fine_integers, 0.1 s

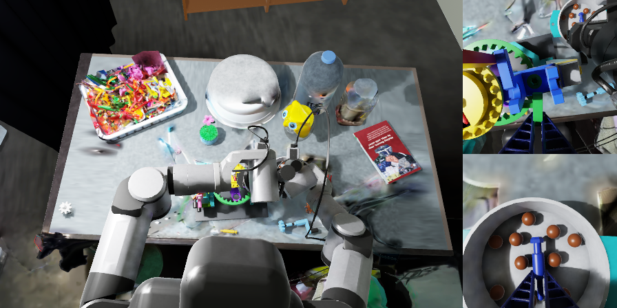R 535 -223 26, 46 4 -89, 1 -100 -4, 11. L 406 -91 272, 30 -3 -95, -10 -100 0, 9. Camera 39 -12 1326, 40 0 -91, 5 -100 2
53544,-22349,2617,-30165,31,-7309,1147,40647,-9089,27212,30883,-1506,4740,903

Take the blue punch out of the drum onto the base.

53550,-22275,5148,-30161,-53,-7311,0,41499,-9333,27291,31073,92,4767,0
